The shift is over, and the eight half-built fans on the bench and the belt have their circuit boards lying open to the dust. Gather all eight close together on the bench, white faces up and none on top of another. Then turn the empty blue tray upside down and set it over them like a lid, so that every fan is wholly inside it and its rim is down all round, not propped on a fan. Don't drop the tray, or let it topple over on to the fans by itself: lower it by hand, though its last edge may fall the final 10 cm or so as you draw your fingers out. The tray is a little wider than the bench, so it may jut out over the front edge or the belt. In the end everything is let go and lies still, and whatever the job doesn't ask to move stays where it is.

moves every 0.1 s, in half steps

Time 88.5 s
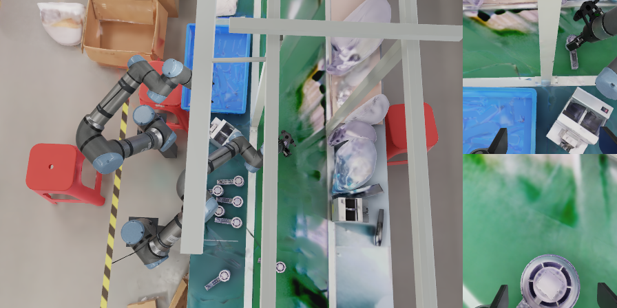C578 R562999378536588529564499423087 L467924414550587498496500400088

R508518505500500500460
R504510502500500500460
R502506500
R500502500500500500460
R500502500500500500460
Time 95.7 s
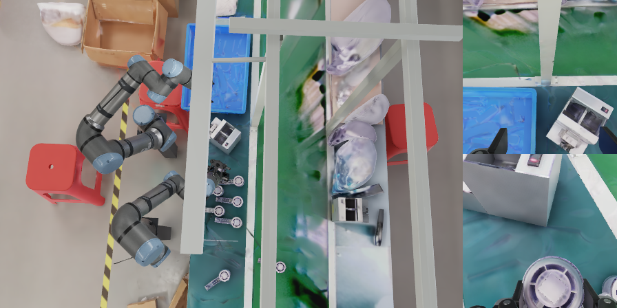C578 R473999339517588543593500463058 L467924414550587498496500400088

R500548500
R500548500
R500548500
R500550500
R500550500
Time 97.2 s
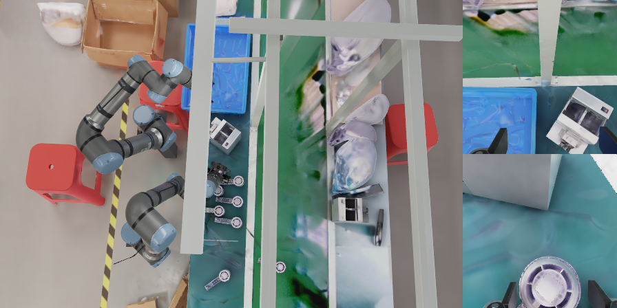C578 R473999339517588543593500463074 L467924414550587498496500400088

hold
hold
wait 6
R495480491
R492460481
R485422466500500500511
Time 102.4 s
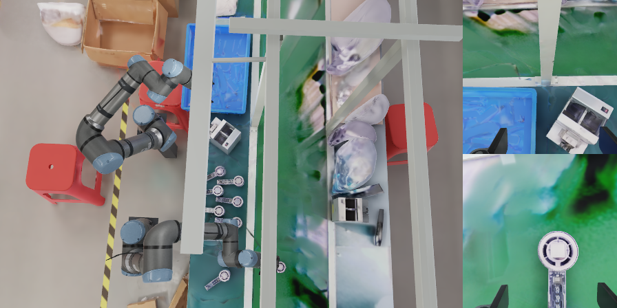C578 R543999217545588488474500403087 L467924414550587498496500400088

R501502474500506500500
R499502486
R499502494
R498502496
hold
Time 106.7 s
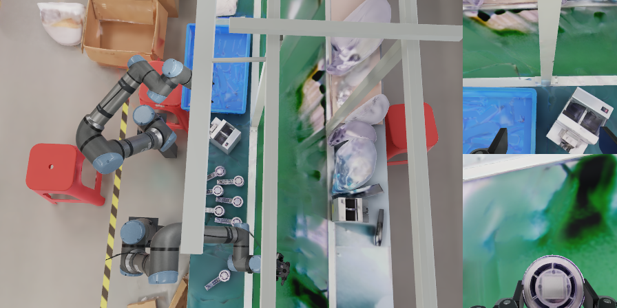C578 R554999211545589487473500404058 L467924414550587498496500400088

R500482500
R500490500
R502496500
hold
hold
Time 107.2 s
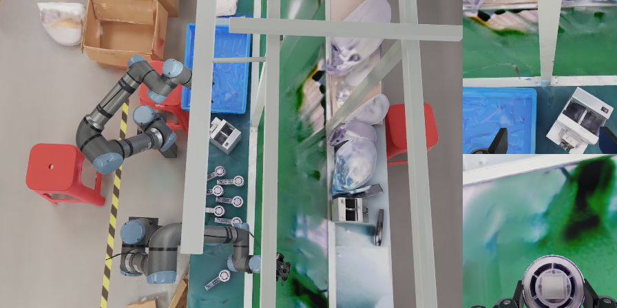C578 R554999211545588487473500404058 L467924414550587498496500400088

R500504500
R500506500
R500506500
R500506500
R498506500
R498504500
hold
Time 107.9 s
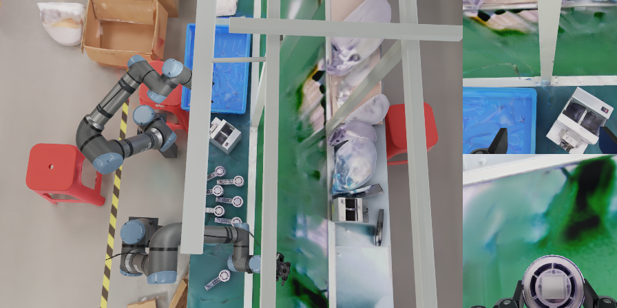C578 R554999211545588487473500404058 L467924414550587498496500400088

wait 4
R493496507
R469492527500492500490
R436486556500484500490
R395478590500474500490
R352478616500464500490
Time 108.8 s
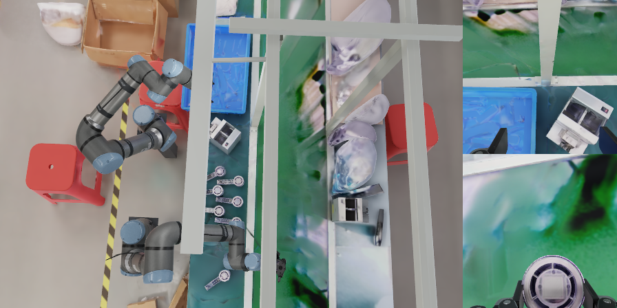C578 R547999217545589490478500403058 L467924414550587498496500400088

R312480632500456500490
R283488637500452500490
R325494607500462500490
R315502600500462498490
R312510590500462498490
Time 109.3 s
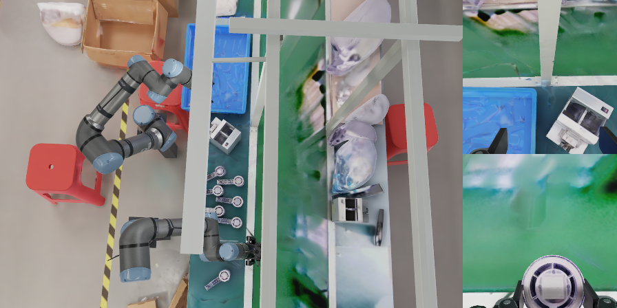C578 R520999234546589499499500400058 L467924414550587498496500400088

R309516584500462498490
R320518571500464498490
R358518554500472498490
R404512535500480498490
R444508521500488500490
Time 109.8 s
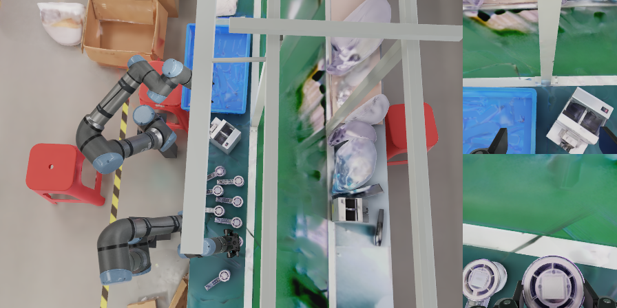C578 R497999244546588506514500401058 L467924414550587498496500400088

R471502511500494500490
R487500507
R496498504
R498500504
hold
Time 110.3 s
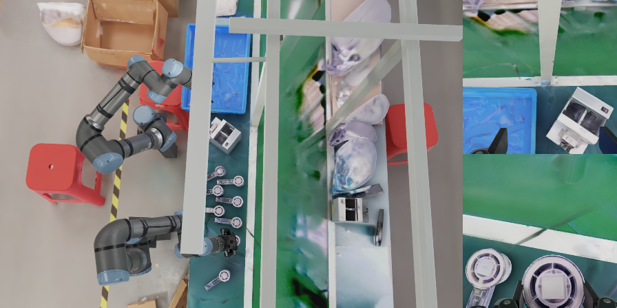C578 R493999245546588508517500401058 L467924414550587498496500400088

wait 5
R502510498
R502522498
R500536498
R500544498
R498548498
R498548498
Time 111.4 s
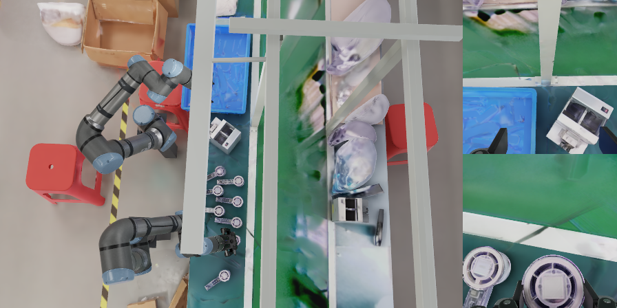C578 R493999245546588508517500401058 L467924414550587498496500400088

R498550498
R498550498
R498550498
R498550498
R498552498
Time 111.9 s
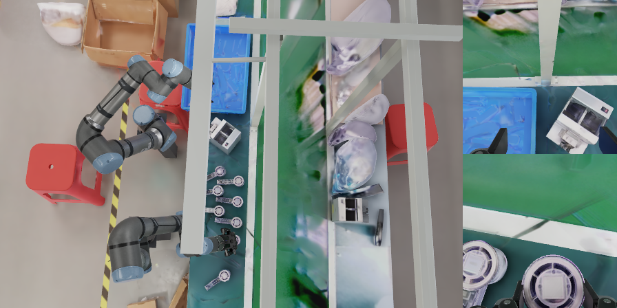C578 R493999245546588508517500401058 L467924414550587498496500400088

R498550498
R500544498
R500538498
R500526498500500500519
R498518498500500500519
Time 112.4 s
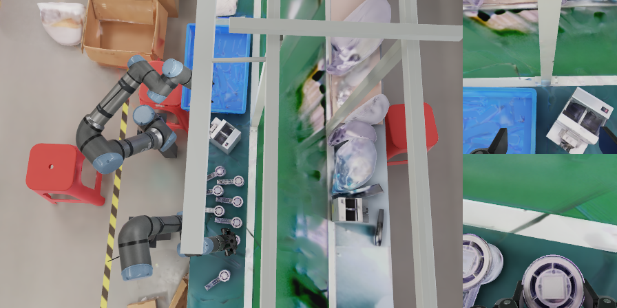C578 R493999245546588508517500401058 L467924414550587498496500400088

R498510498500500500519
R498506498500500500519
R498504498500500500518
hold
hold
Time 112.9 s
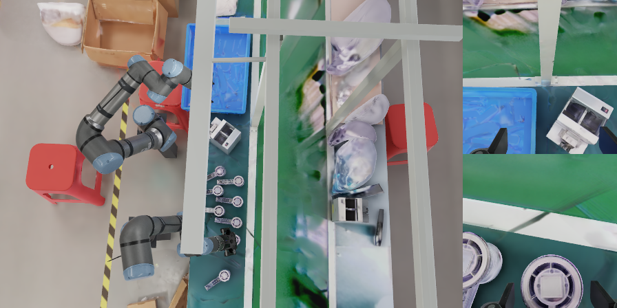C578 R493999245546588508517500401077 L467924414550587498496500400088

hold
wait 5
R490478499
R480458498
R464422494500500500511
R452392493500500500511
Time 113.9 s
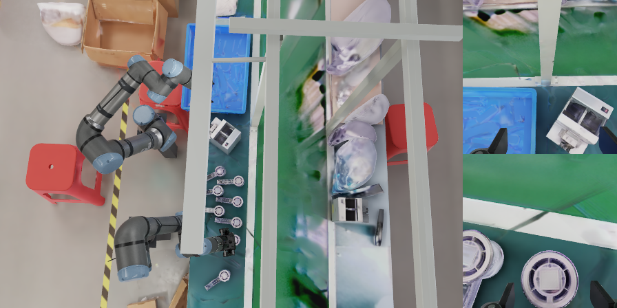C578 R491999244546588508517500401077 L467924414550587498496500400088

R458408494500500500511
R470432497500500500511
R482460498
R490480499
R496490500
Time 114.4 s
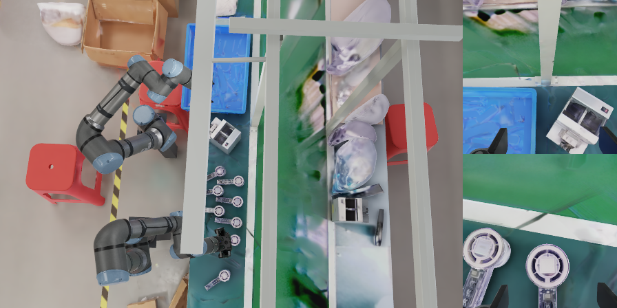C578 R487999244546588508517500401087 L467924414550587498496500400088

R498494500
hold
hold
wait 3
R503502494498498502500
R505506474493498507500
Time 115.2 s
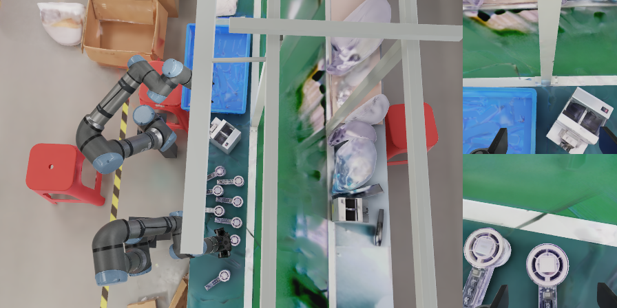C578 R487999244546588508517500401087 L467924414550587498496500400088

R508510444488494515500
R507514408483492526500
R504514376478488536500
R495512349480484544500
R481508331481480550500
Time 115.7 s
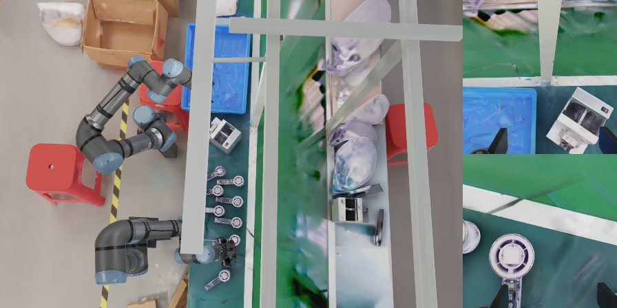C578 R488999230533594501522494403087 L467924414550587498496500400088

R465500324487478555500
R453492326491478553500
R444486340497480550500
R443484364500482542500
R452484399503486532500
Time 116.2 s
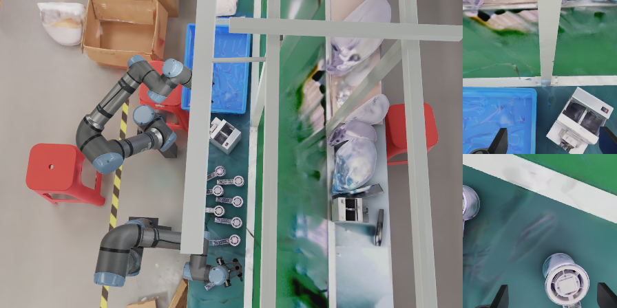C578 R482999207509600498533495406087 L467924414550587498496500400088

R466488434504492520500
R480492462503496512500
R490496481501498506500
R495498489
R497500494
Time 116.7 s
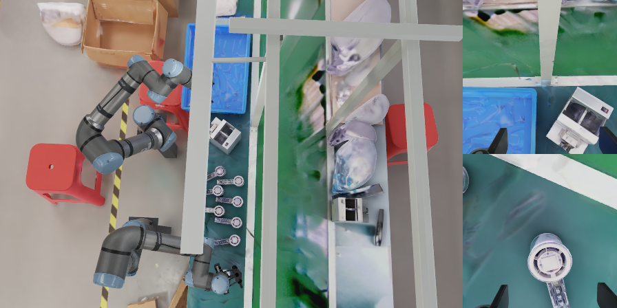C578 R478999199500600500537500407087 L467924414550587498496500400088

R498500496
hold
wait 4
R504512502
R508524503
R512534505
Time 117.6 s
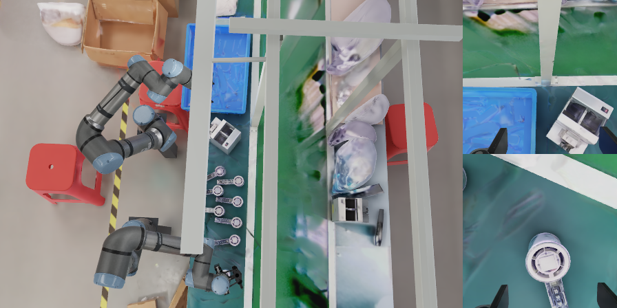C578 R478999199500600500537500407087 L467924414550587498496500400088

R512542505
R513546507
R513548507
R510538505
R506540505
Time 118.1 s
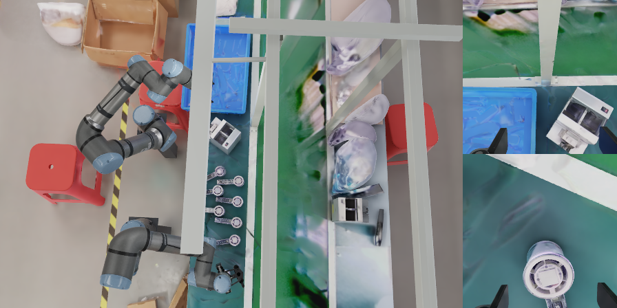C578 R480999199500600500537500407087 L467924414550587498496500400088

R504540504
R502544502
R500542502
R500538502
R500534502
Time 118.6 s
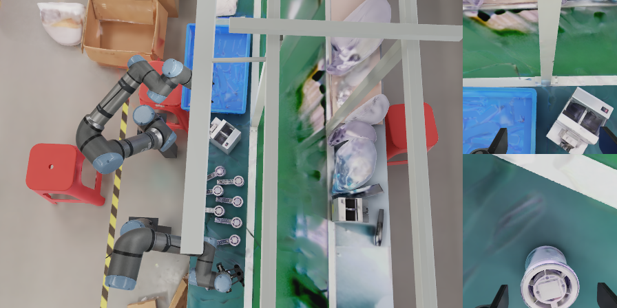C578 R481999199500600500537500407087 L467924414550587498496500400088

R500526502500500500460
R500518502500500500460
R500510502500500500460
R498506502
R498504502500500500460
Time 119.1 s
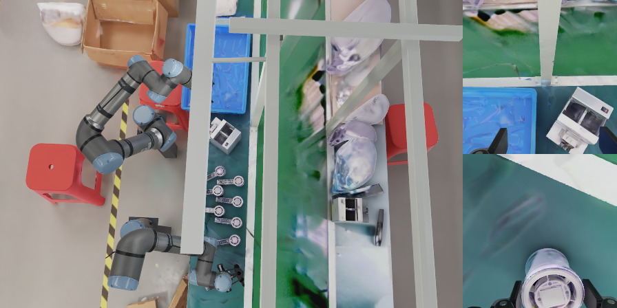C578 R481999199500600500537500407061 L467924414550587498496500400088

R498502502500500500460
R498502502500500500460
R498502502500500502460
R498502502500500502460
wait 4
R498460502
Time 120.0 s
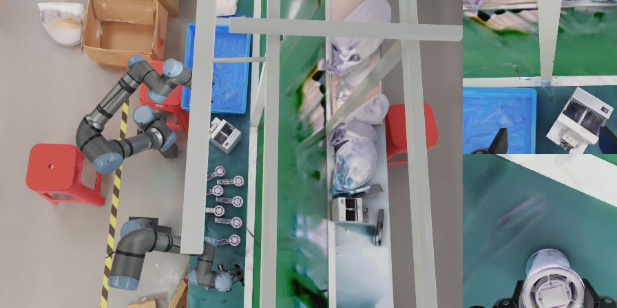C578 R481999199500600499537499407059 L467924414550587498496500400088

R498420502
R498382502
R502352500
R502380500
R500412500
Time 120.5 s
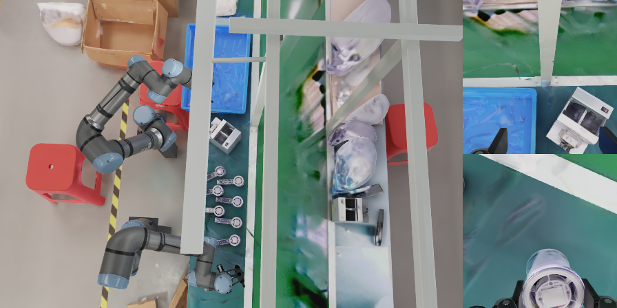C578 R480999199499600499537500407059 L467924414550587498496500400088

R500448500
R500472500
R500484500
R502490500
R502494500
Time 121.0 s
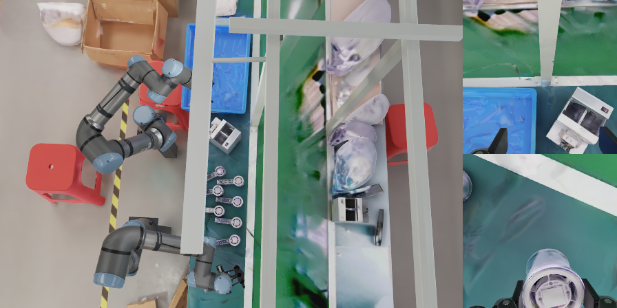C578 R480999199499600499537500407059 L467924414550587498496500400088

hold
hold
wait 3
R499502506
R502500522500504500490
R503500547500510500490
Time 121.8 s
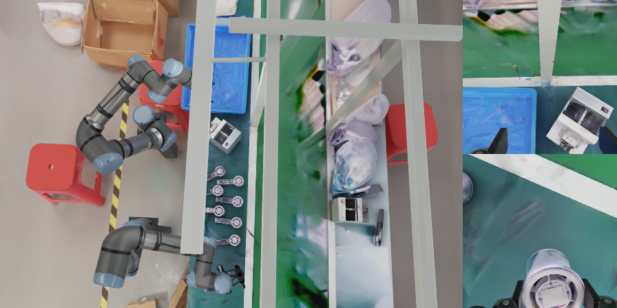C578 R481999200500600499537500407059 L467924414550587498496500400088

R505500575500516500490
R504500603500524500490
R501500629500530500490
R497500648500534500490
R490500662500538500490
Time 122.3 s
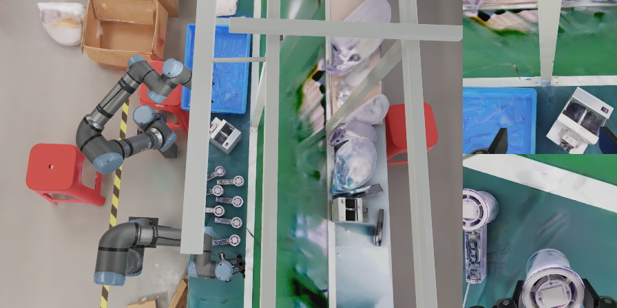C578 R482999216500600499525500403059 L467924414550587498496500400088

R483502669500540500490
R475502670500542500490
R467504666500542500490
R462504655500540500490
R460506641500536500490
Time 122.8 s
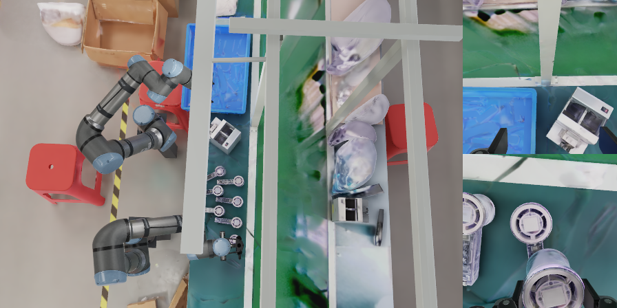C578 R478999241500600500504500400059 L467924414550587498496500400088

R460506621500532500490
R464506597500526500490
R471504569500520500490
R480504544500512500490
R487502525500508500490
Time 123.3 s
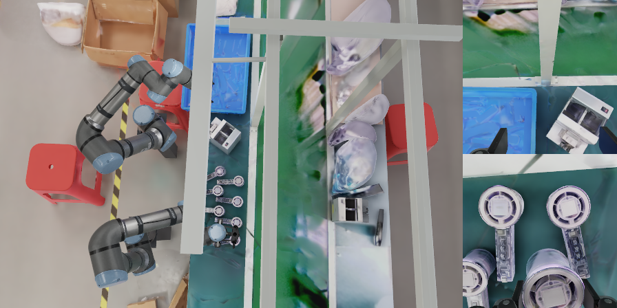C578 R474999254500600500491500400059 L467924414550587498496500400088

R493502513
R495502506
R498502504
hold
hold
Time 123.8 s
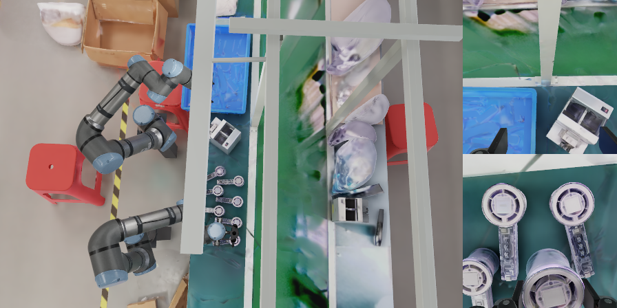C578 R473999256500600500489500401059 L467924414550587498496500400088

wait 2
R500512498
R500524498
R500534498
R500544498
R500546498
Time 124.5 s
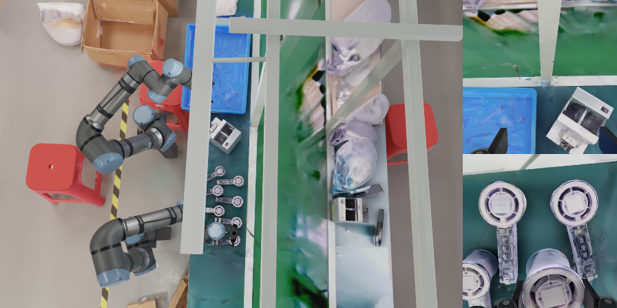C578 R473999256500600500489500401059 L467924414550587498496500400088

R500548498
R500548498
R500548498
R500550498
R500550498
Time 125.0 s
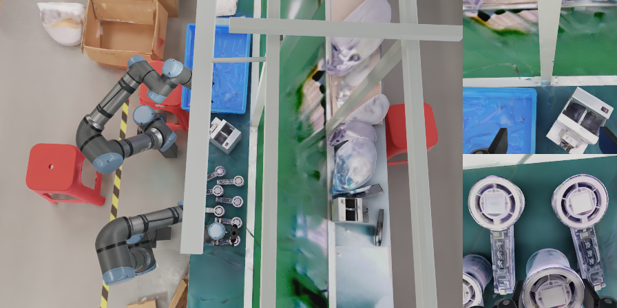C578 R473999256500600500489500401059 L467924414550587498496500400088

R500550498
R500550498
R500544498
R500538498
R500526498500500500518
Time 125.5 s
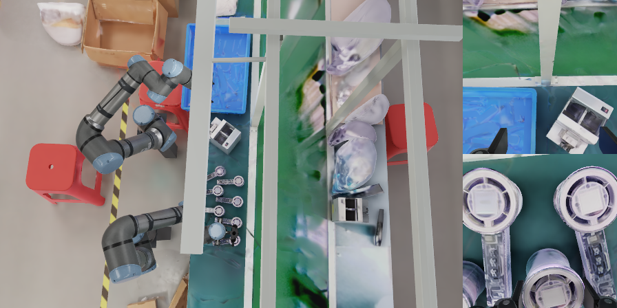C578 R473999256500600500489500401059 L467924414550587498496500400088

R498516498500500500518
R498510498500500500518
R500506498500500500518
R500504498500500500517
hold
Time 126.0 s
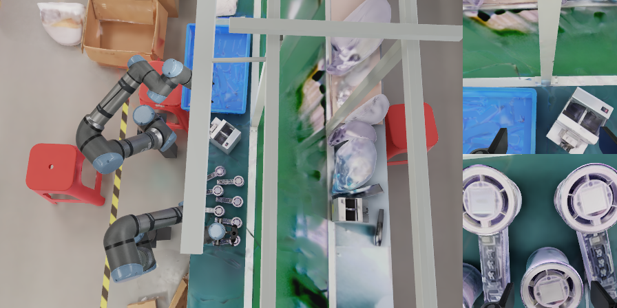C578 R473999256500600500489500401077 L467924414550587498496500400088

hold
hold
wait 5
R500478502
R500458502
R500420502500500500511
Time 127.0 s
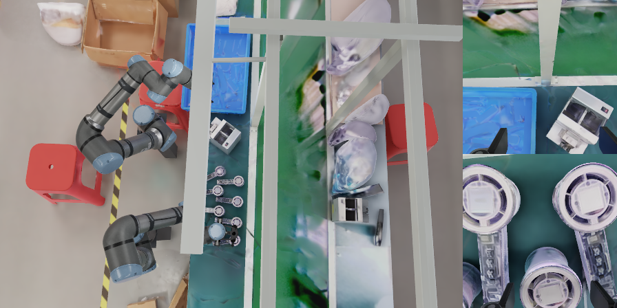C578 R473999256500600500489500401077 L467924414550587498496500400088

R502390502500500500511
R502404502500500500511
R500428502500500500511
R500456502
R500478502
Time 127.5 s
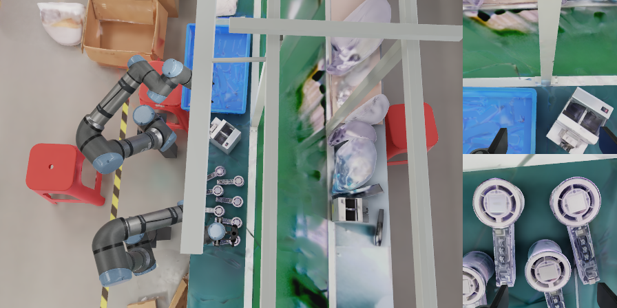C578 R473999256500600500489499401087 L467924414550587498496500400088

R502488502
R502494502
R502496502
hold
hold
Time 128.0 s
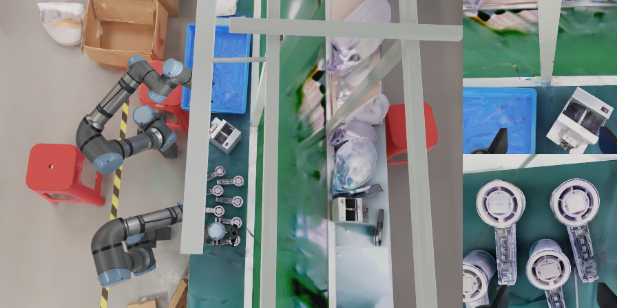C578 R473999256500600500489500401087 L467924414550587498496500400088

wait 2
R504496484500504500500
R512480443500514498500
R520456381500532496500
R521428311499550494500
R509404246497566492500
R501418285497554494500
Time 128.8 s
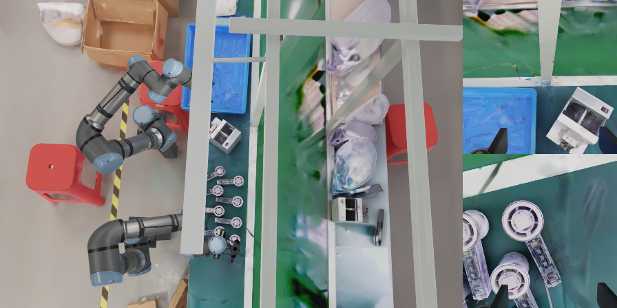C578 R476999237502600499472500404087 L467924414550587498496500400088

R478406255497562492500
R451398242497564492500
R454418292497552494500
R435414287497554494500
R427420308496550496500
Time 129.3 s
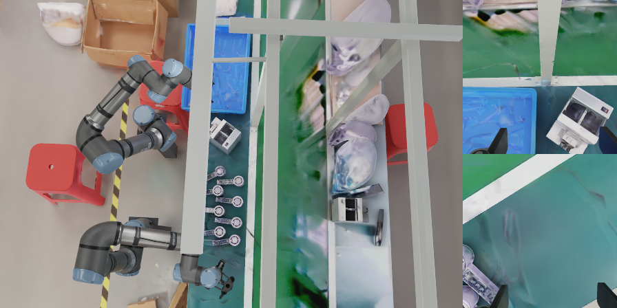C578 R471988203505600496444500417087 L467924414550587498496500400088

R430432338496542496500
R445452384496530498500
R463470428498518498500
R480484462498510500500
R490492481
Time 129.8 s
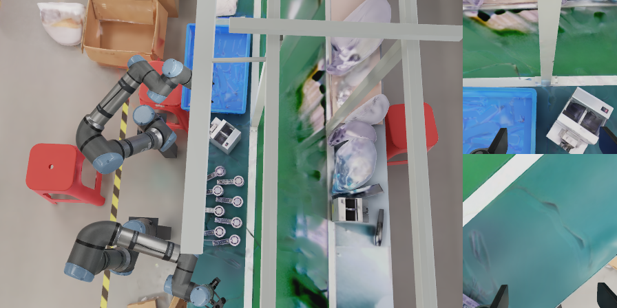C578 R464981186506600494433500426087 L467924414550587498496500400088

R495496491
R496498496
hold
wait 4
L502500498498500500500
L505502492490498501500
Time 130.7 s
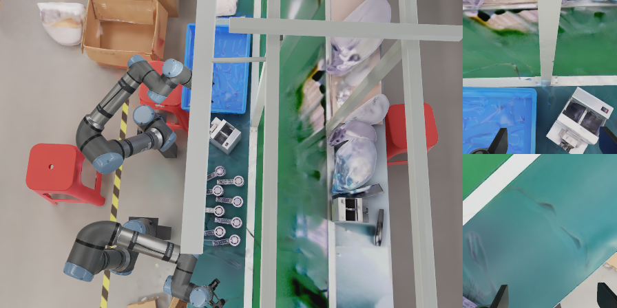C578 R463980185506600494432499427087 L467924414550587498496500400088

L512504483476496504500
L519504472459492506500
L528498461443486508500
L537490453427482509500
L545476448410474511500
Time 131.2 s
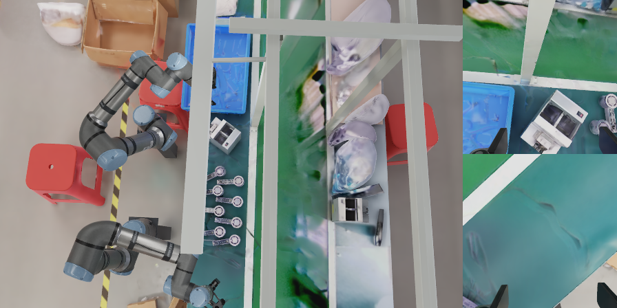C578 R463980185506600494432499427087 L470924409547586481501477403088

L557458451396468512500
L568436461384460513500
L583412478374452514500
L596390504364442515500
L609370537358434516500
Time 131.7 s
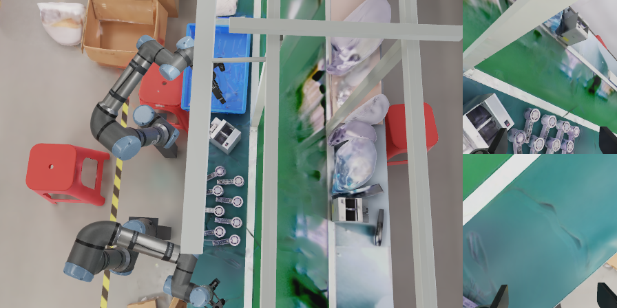C578 R463980185506600494432499427087 L480915403550565443522427435088

L619356578354428518500
L626350623351422519500
L630354672353416520500
L600392649388434515500
L595404680390432515500
